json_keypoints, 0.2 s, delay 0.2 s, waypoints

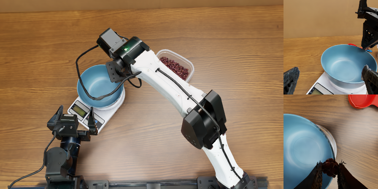R 382 102 135, 20 20 -96, 32 -94 -13, 18. L 244 237 174, 99 -7 -13, -7 -100 -2, 90. Camera 31 28 897, 34 0 -94, -3 -100 -1
{"right": {"points": [357.6, 78.3, 250.3, 375.7, 120.0, 137.6, 387.9, 84.2, 132.8]}, "left": {"points": [125.5, 245.3, 188.9, 240.2, 182.1, 172.5, 248.3, 291.4, 174.6]}}

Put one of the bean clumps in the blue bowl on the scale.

{"right": {"points": [330.6, 127.3, 265.4, 354.2, 178.4, 158.0, 373.8, 149.3, 154.3]}}
